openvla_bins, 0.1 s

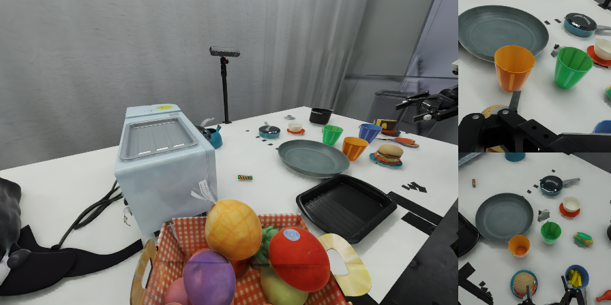R 644 -144 583, -85 31 42, 12 -67 74, 86. Camera 361, -2 -86 -51

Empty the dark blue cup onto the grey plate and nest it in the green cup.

133 130 135 125 135 135 254
